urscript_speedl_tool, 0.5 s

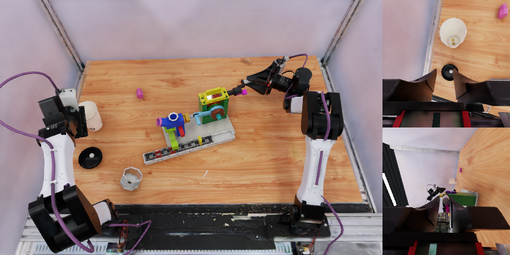R 193 806 690, -89 -4 45, -1 100 6, 25. L -432 788 473, -26 71 65, 96 16 21, 44. Camera 955, -3 86 51, 100 4 0

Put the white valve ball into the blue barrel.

speedl(in_tool([0.000, 0.000, 0.000, 0.00, 0.00, 0.00]), a=5) # right
rq_move(183) # right
speedl(in_tool([-0.064, 0.005, 0.037, -0.06, -0.16, -0.09]), a=5) # left
rq_move(122) # left
